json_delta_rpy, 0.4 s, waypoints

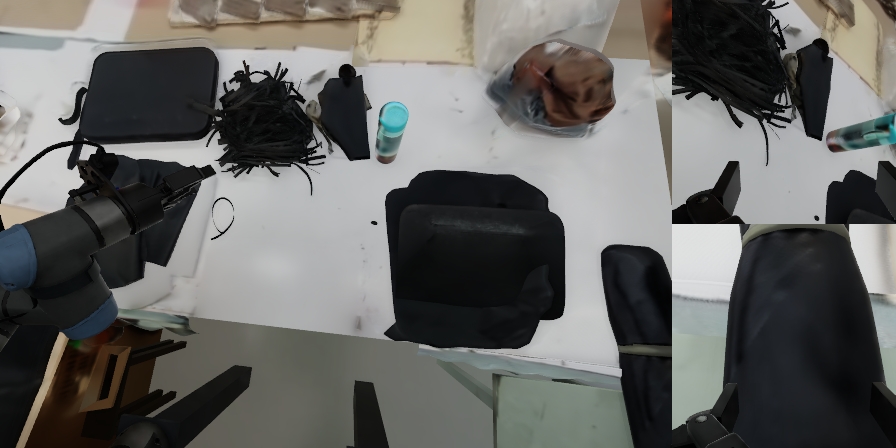R 219 -989 85, 56 3 -83, 7 -100 1, 87. L 660 123 316, 66 -38 -64, 23 -72 66, 88. Camera 467 -195 870, 22 7 -97, 11 -99 -4

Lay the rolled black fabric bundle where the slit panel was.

{"right": {"position": {"x": 85.3, "y": 3.4, "z": -3.5}, "rotation": {"roll": 0.1, "pitch": 1.6, "yaw": 2.0}, "grip": 1.00}, "left": {"position": {"x": -0.1, "y": -0.2, "z": 0.0}, "rotation": {"roll": 0.0, "pitch": 0.0, "yaw": 0.1}}}
